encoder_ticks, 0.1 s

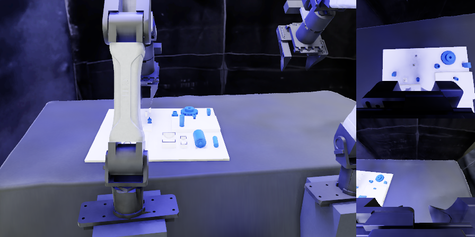R joints 0 73 71 -43 0 1, 330 -249 208, 70 0 -71, -1 -100 -1, 74. L joints -9 114 95 -46 -1 1, 436 188 91, 42 -5 -91, -15 -99 -2, 28. Camera -576 231 441, 92 -13 -38, -14 -99 0
2045,2879,2850,1560,2045,2055,74,1950,3343,3128,1524,2038,2055,28

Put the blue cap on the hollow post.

2045,2879,2850,1560,2045,2055,74,1943,3385,3137,1500,2044,2050,28
